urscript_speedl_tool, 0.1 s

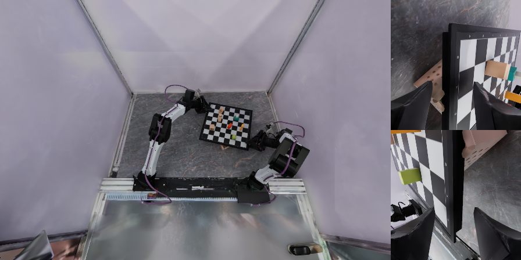R 315 895 395, -69 55 48, 54 83 -17, 48. L 70 894 665, 79 51 34, 57 -81 -13, 47. Camera 982, -2 87 49, 100 3 0

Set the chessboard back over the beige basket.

speedl(in_tool([0.011, 0.006, -0.045, 0.00, -0.02, -0.05]), a=5) # right
rq_move(60) # right
speedl(in_tool([0.033, -0.019, -0.054, -0.01, 0.00, -0.03]), a=5) # left
rq_move(62) # left
